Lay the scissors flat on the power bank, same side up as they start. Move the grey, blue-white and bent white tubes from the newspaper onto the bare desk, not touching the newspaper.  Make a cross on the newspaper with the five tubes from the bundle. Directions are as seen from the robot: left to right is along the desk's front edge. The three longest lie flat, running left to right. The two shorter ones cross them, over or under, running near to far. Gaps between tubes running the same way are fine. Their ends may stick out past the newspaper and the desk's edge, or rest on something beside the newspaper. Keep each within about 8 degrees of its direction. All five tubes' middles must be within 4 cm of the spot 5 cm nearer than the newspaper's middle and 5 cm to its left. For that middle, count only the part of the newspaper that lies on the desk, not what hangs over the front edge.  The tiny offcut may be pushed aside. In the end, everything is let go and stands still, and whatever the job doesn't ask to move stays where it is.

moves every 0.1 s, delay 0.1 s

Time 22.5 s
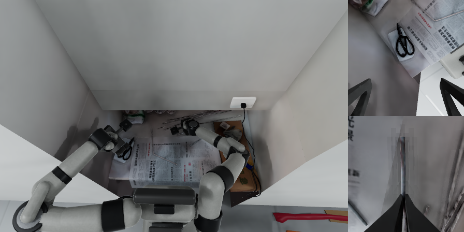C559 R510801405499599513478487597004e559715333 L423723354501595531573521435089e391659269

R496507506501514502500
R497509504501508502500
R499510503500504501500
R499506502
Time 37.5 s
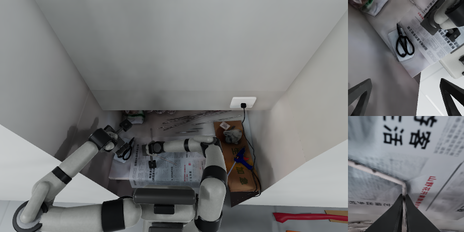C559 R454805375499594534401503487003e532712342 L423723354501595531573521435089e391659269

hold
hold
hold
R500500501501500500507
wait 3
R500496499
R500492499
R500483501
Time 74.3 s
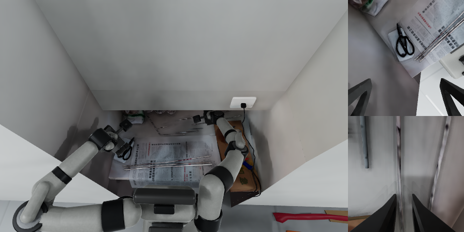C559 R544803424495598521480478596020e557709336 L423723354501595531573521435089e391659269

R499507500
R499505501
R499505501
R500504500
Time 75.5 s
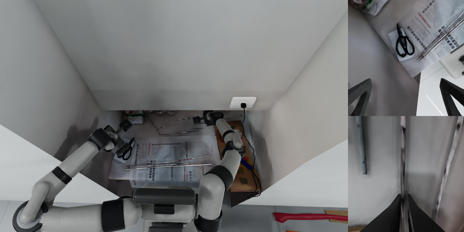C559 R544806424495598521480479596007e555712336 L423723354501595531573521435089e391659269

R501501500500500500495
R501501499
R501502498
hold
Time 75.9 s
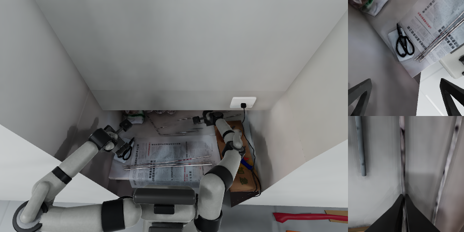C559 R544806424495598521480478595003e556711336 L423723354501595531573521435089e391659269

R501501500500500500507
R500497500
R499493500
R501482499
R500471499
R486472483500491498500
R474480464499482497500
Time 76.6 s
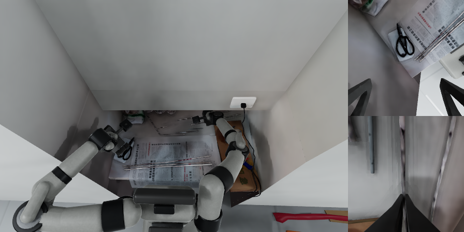C559 R541798421495598521474479594003e560707333 L423723354501595531573521435089e391659269

R465492450497478497500
R466495450498479497500
R467493454500479497500
R466492455500478496500
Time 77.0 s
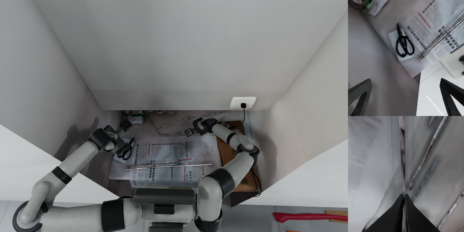C559 R524798399492599513445485582004e566699329 L423723354501595531573521435089e391659269

R465494454499478496500
R463495453499478497500
R463495453499478497500
R463496452499477496500
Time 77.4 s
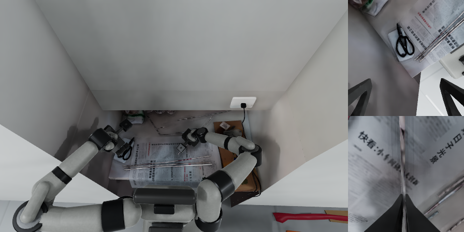C559 R509798378493599508422489562004e567695327 L423723354501595531573521435089e391659269

R463496453499477496500e494499504
R459496452499477497500e491503506
R460498450498477497500
R461500446498477496500
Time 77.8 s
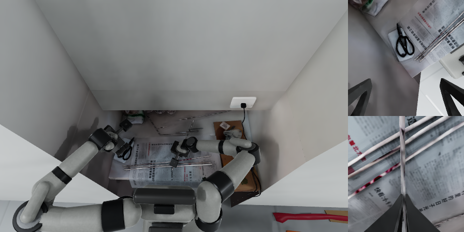C559 R495798361495600505408493538004e564694329 L423723354501595531573521435089e391659269

R459497450499476496500
R458496452499476497500
R470504466499483498500
R482511479500490499500
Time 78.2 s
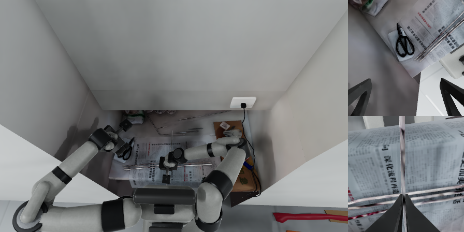C559 R477798339498600500400498504004e555698334 L423723354501595531573521435089e391659269

R495515492500496498500
R501515498
R500508502
R500503500
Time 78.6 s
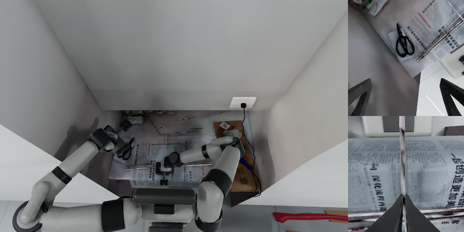C559 R476803337499600499400499502004e552701336 L423723354501595531573521435089e391659269

R500500501501499500514
R501500501501499500510
R501500501501500499506
hold
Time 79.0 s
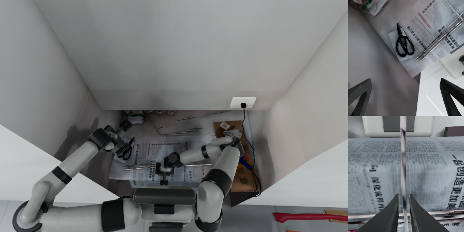C559 R476803337499600500400499501014e551701336 L423723354501595531573521435089e391659269

hold
hold
hold
hold
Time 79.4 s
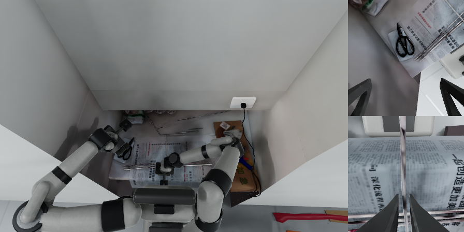C559 R476803337500600500400500501014e552701336 L423723354501595531573521435089e391659269

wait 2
R504488502500503500500
R508475504500507500500
R523480513499519500500
R535492523500529499500
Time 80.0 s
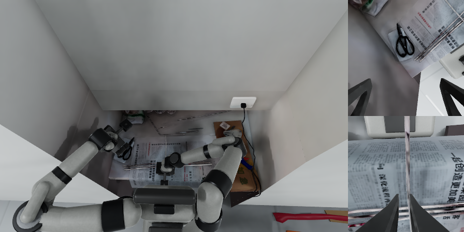C559 R479797337500600500401500511014e556698334 L423723354501595531573521435089e391659269

R543501524499533498500
R539501521499533500500
R536500519499533501500
R537501519499533501500
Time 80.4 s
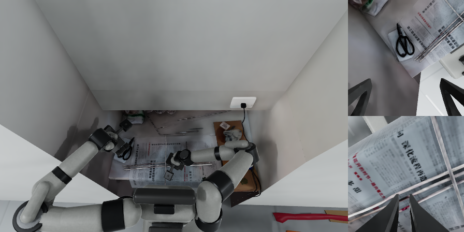C559 R496798347503600499416503555014e566696327 L423723354501595531573521435089e391659269

R538502519499533500500
R538501519499532500500
R538501518499532500500
R538501519499533500500
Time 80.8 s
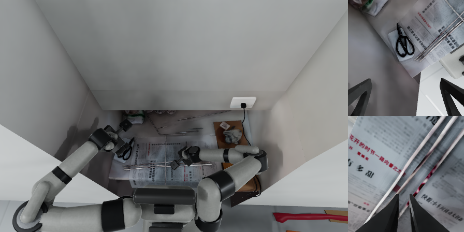C559 R512798355502600497449504586014e573696321 L423723354501595531573521435089e391659269

R533503516499529500500
R529505514499525500500
R522509509500517500500
R516512507500512500500
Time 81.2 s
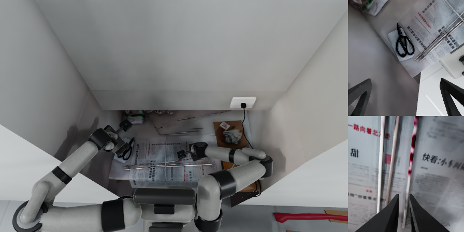C559 R523799360502600496480504598014e576698318 L423723354501595531573521435089e391659269

R507509502499506501500
R502503502
R499499502
R499499503
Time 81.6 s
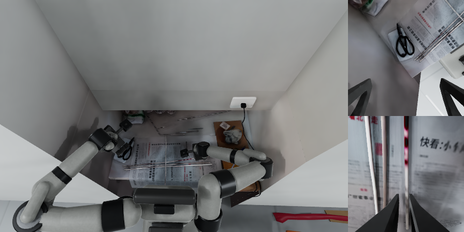C559 R525802360502600494485506599014e577700317 L423723354501595531573521435089e391659269

R500499503
R499499502
hold
hold
hold
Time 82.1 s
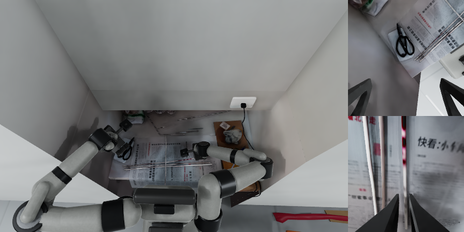C559 R525802361500600495486505599014e577700317 L423723354501595531573521435089e391659269

hold
R500502501
R500504502500498500500
R500505502
R501506501
R499507500
R499505501501498500500
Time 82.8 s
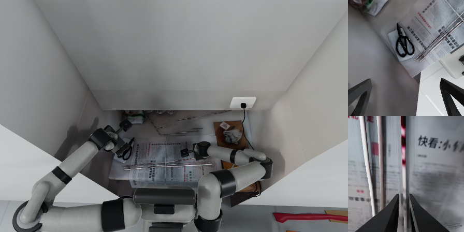C559 R526804361500600494485506599014e577701317 L423723354501595531573521435089e391659269

R499504502
R500503501
R501504500
R500503500
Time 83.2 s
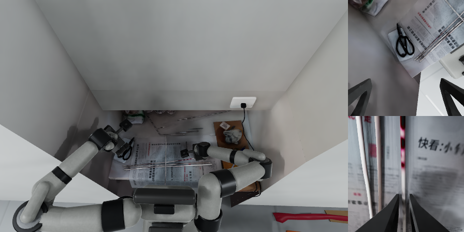C559 R525805361500600495484505599014e577702317 L423723354501595531573521435089e391659269

R500504500
R499504500
R500504499
R500504499
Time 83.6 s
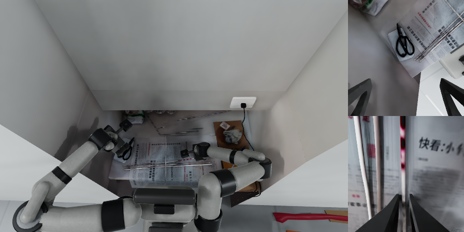C559 R525806361500600495484505599014e577702317 L423723354501595531573521435089e391659269

R500500500
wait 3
R500500500500500500495
R500500500500500500495
R500501499500500500495
R500500500500500500495
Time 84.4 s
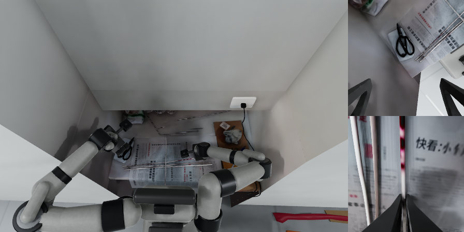C559 R525806361500600495484505599004e577702317 L423723354501595531573521435089e391659269

R500500500
hold
hold
R500501500500500500507
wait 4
R500498500
R500496500
R501497498
R500497496500502500500
R502498494500503500500
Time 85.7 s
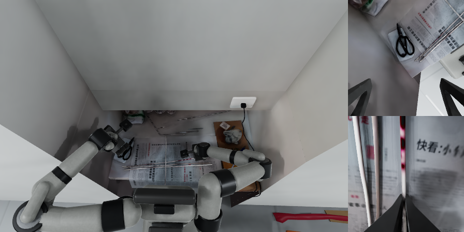C559 R525805361500600496484504599004e577702317 L423723354501595531573521435089e391659269

R502498493500503500500
R502500491499503500500
R502500491499503500500
R501501493
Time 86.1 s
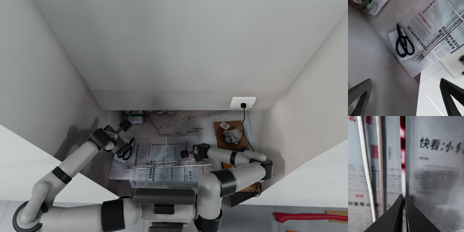C559 R526805359500600497488503599004e578702316 L423723354501595531573521435089e391659269

R501501495
R501501496499501500514
R501500497499501500509
R501500497499501500505
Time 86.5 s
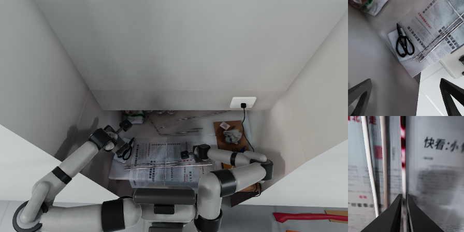C559 R526805358500600496488504599014e578702316 L423723354501595531573521435089e391659269

R501500498
R501500498
hold
hold
